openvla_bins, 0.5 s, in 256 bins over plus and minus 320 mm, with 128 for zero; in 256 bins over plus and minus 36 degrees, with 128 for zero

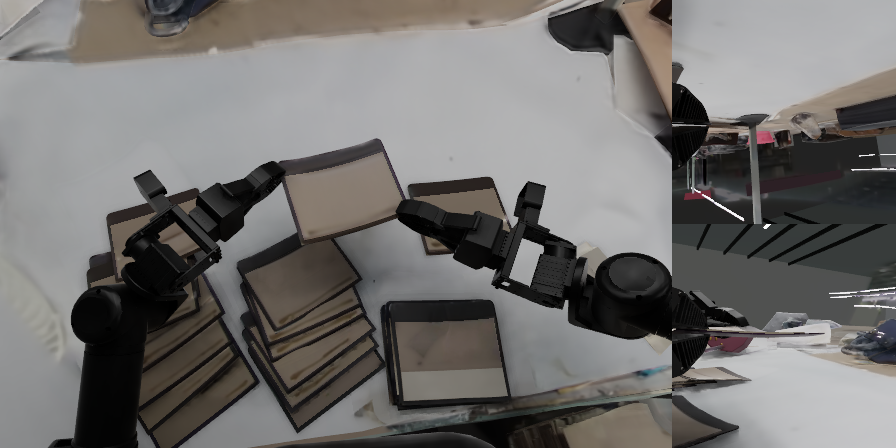R 111 -21 634, -89 -39 25, 6 44 90, 3. L -101 -88 670, 66 -60 46, 19 -46 -87, 3. Camera 720, 0 -45 -89

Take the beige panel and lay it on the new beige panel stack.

128 128 128 129 128 128 0 125 131 126 128 129 128 60
